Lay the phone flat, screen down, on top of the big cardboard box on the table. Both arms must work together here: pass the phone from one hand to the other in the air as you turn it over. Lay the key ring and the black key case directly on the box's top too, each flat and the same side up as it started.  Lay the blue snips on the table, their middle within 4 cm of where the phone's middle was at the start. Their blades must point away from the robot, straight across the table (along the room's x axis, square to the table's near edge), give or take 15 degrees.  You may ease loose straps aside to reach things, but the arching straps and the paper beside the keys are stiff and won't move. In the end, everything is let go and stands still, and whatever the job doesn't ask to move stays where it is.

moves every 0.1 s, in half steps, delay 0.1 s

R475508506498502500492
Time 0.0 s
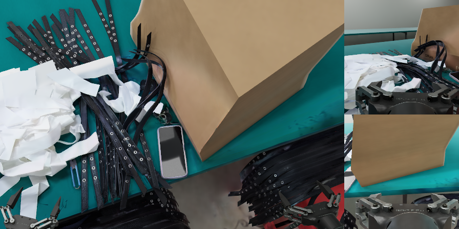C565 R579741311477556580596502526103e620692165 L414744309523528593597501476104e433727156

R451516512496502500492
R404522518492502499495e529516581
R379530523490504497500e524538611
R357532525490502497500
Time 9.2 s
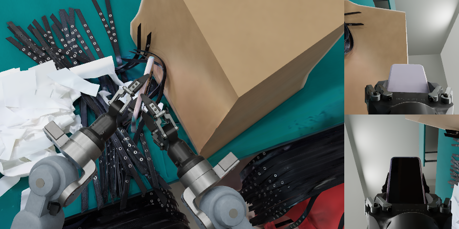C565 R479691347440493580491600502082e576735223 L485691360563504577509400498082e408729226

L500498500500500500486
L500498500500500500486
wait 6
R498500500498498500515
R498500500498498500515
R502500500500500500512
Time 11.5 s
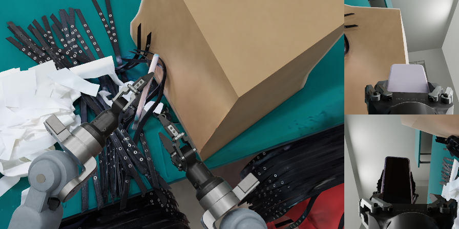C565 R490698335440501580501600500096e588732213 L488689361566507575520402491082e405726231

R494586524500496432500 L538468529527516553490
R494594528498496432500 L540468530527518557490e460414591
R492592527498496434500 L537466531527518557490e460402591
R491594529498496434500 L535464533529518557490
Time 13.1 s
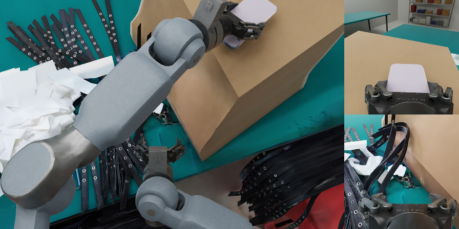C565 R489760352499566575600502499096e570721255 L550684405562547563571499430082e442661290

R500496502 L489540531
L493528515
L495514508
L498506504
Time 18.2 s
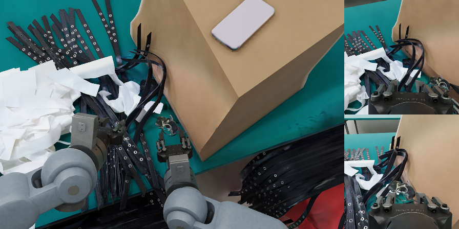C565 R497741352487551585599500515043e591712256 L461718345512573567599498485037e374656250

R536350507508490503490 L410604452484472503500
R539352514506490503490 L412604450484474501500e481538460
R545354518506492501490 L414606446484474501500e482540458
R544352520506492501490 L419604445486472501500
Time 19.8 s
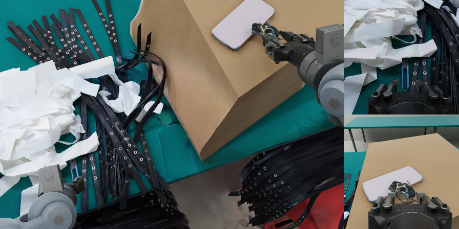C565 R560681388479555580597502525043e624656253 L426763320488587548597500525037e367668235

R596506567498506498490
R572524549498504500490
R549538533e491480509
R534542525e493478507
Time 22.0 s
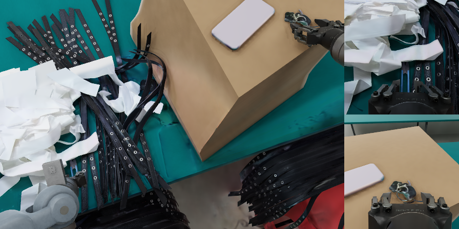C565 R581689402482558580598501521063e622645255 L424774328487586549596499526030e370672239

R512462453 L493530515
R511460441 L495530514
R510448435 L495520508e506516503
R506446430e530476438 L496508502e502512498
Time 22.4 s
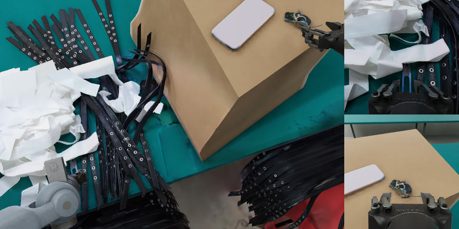C565 R584682393483558580598500521063e626642247 L423780331487586549596499527030e371674242

R503458444e521474450
R504474460
R502496478
R501502492
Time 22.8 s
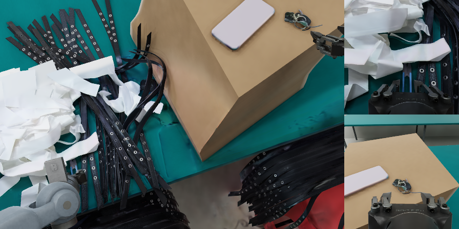C565 R585673384482557580598500521063e630639239 L423780331487586549596499527030e372675241

R498506496
R500506496
R500506496
R502506498
R500504498
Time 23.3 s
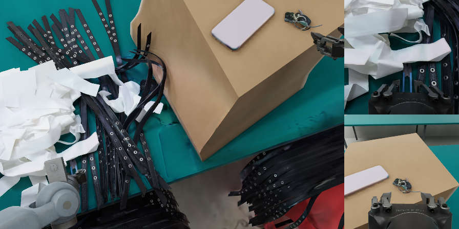C565 R585674383482557580598501521063e631639238 L423780331487586549596499527030e372675241

hold
hold
hold
hold
L500500500500498500480
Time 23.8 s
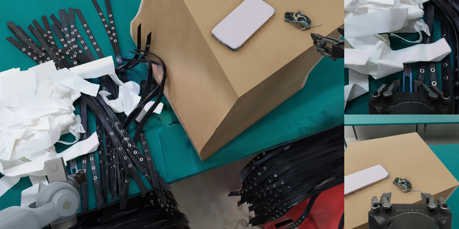C565 R585674383482558580598501521063e631639238 L423780331487586549596499527030e372675241

L500500500500498500480
L504500500500500498486
hold
hold
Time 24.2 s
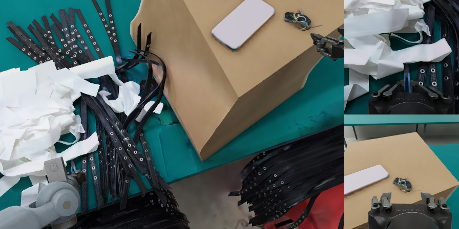C565 R585674383482558580598501521063e631639238 L423780331487586549596499527015e372675241

hold
L500500500498500500506
hold
hold
hold
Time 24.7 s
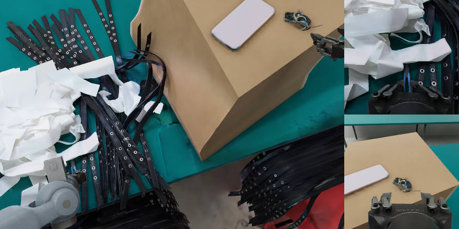C565 R585674383482558580598501521063e631639238 L423780331487587548596499527015e371675241

L510490483
L519482466
L530472453
L535466449
L541444474
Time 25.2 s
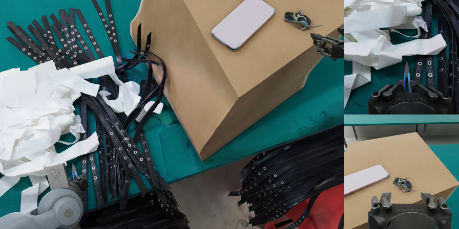C565 R585674383482558580598501521063e631639238 L426776324486587548596500528015e370674240

L546424498
L539426518e505500509
L531444513e505504509
L516474501
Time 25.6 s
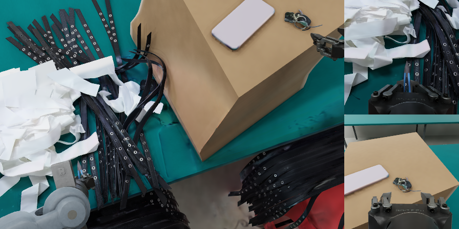C565 R585674383482558580598501521063e631639238 L433763323486587548596500528015e370673240

L510490501
L504498500
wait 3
L525494510
L549492518
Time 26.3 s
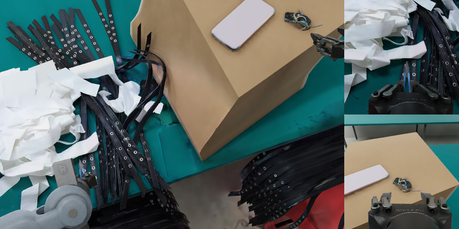C565 R585674383482558580598501521063e631639238 L435762323487587548596500527015e372674242

L587486536
L608484546502496500500
L628484556
L628490556
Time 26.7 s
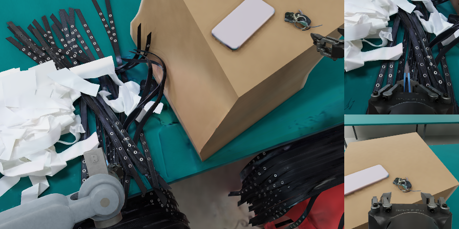C565 R585674383482558580598501521063e631639238 L455759330487587548596499527015e384679257

L627502558500496500500
L625512557
L610530552
L594544547500494502500e610508548
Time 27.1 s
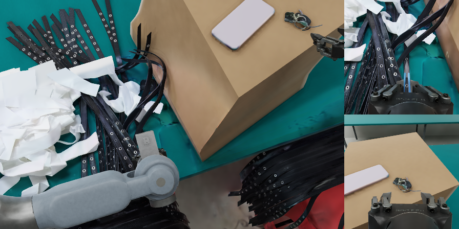C565 R585674383482558580598501521063e631639238 L483760341487587548596499528015e408685274

L565568534e588510530
L542580528
L516574520
L511560509
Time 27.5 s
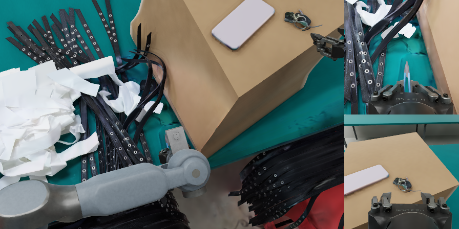C565 R585674383482558580598501521063e631639238 L497772347486587548596499529015e425688280

L503540508
L498532504
L496520502e504492504
L496510500e499488506
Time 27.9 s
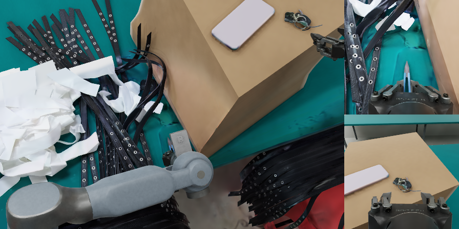C565 R585674383482558580598501521063e631639238 L499780348485587547595500530015e429691280

L498500504
L498502502
hold
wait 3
L498500500500500500522
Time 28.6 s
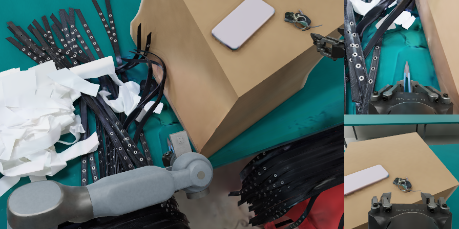C565 R585674383482558580598501521063e631639238 L498780348485587548595500530015e429690281

L498500500500500500522
L500500500500500500516
L500500500500500500505
hold
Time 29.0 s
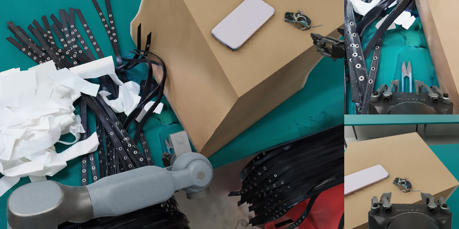C565 R585674383482558580598501521063e631639238 L498780348485587548595500530035e429690281

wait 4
L498478496
L497458492
L489432493
L481420492
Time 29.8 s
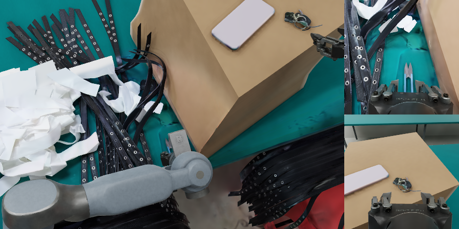C565 R585674383482558580598501521063e631639238 L497775347485587547595500531036e426687281

L460400500504508498500
L447388505504516498500e414418494
L430400524510536499500e384412474
L426416544516556499500
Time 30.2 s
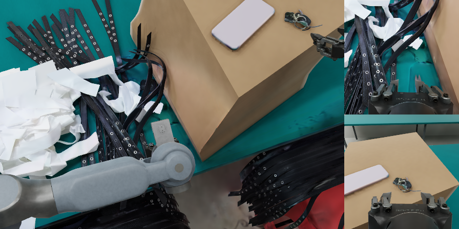C565 R585674383482558580598501521063e631639238 L487755348490586551598498522036e412675279

L410440540514560501500
L418440543514560499500
L420456561514558499500
L421470579514558499500
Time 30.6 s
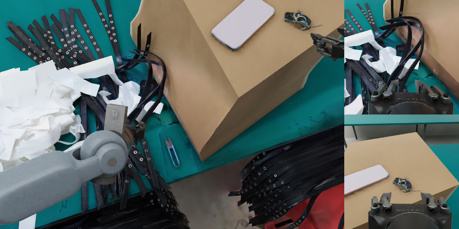C565 R585674383482558580598501521063e631639238 L471742359517579559597497476036e388663266

L428502606512546499500
L438526627508538499500
L455546620506526501500
L466548613506516503500
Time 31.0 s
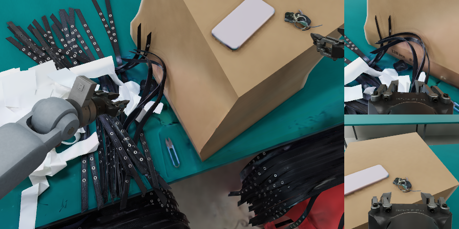C565 R585674383482558580598501521063e631639238 L463743379539574555582499443036e386661264

L492560588504512502500
L503564575504508502500
L505554553
L502542542502500504500
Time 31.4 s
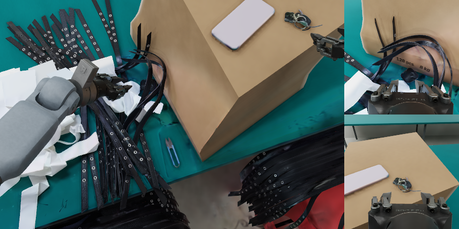C565 R585674383482558580598501521063e631639238 L464753395545572553576500435036e400665275

L498520524
L495510508
L492504501
L496504500
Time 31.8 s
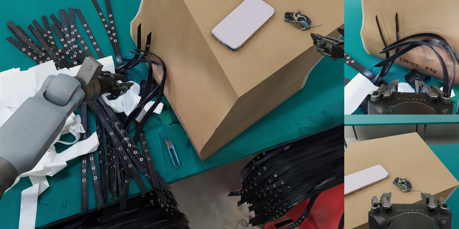C565 R585674383482558580598501521063e631639238 L464757399544572554576502435036e406668279

L498504500
L498504500
hold
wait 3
L511516511500500500537
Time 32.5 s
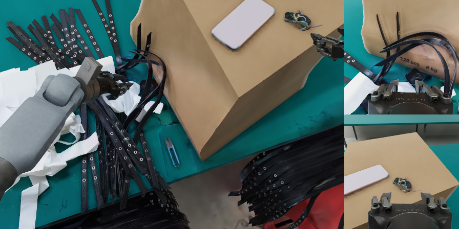C565 R585674383482558580598501521063e631639238 L464757399544572554576502435036e407669279

L522532524500500500537
L529546533500498500526
L523550540500494500508
L519546538502492500500
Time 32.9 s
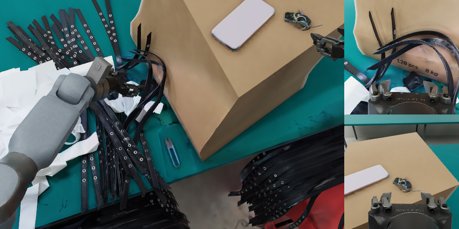C565 R585674383482558580598501521063e631639238 L470764404544572553576502435071e417674282

L517540534502492500500
L518534528502490498500
L518528524504488498500
L513524515504490500500
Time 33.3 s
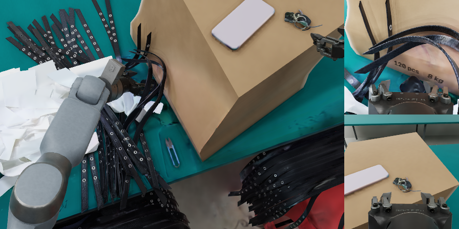C565 R585674383482558580598501521063e631639238 L477773410541571557579503439071e434683284

L515520507502494500500
L512518501502498502500
L507516495500502502500
L501516492498500504500
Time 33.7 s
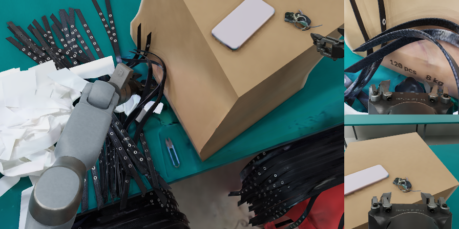C565 R585674383482558580598501521063e631639238 L480777410540571558580504440071e440686284

L501516494497498506500
L505510494
L504504498
hold
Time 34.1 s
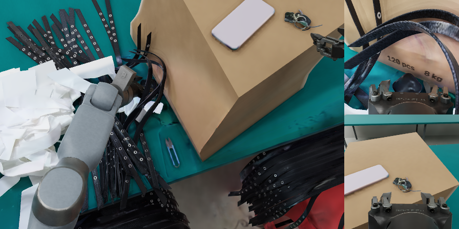C565 R585674383482558580598501521063e631639238 L480779409538572558580505440071e441687284

hold
hold
hold
L498500500500500500471
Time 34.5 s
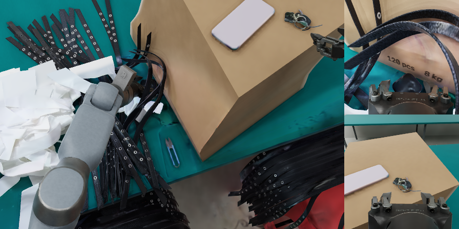C565 R585674383482558580598501521063e631639238 L480779409538572558580505441071e441687284

L498500500500500500471
L500500500500500500479
L498500500500500500483
L498500500500500500483
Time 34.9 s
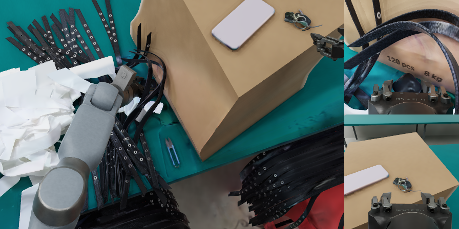C565 R585674383482558580598501521063e631639238 L481779409538572558580505440061e441687284

L498500500500500500483
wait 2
L498498502500498498490
L498496504500496496490
L497496506500494496490
L497494506500494496490
L497490508501496494490
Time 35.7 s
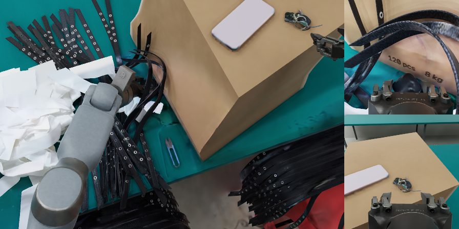C565 R585674383482558580598501521063e631639238 L480779409538572558582504442061e441687284

L497488508501498494490
L493482511504500496490
L493476513506504497490
L489472515506506501490
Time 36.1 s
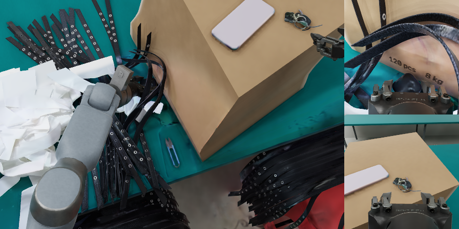C565 R585674383482558580598501521063e631639238 L480778410541570558581501442061e440687284

L480472518508506505490
L471462515505502507490
L459454510499500506490
L453448510498498504490
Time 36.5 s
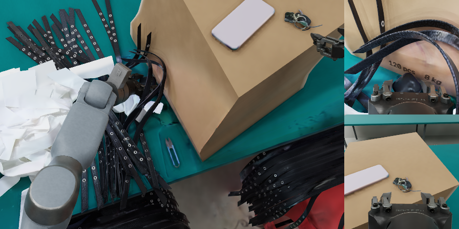C565 R585674383482558580598501521063e631639238 L480775409543571557578503438061e437684284

L447446513498496504490
L478470502
L516490495
L516498497
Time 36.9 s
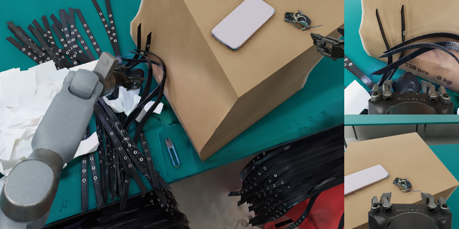C565 R585674383482558580598501521063e631639238 L471767411539573556579504439061e429678285

L508498501
L506498501
L504498500
hold
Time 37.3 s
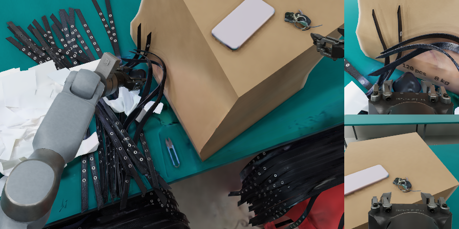C565 R585674383482558580598501521063e631639238 L472767411540573556579504439061e428677285

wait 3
L489482487
L476466476
L463440461500502498490
L471428445500506498490
L486412427500508498490
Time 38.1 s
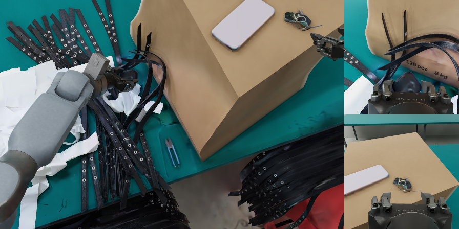C565 R585674383482558580598501521063e631639238 L464759405540573556579504439061e413670281

L502404414502508500490
L519396405502510500490
L527392400500510500490e415454436
L540384409502510500490e435458444
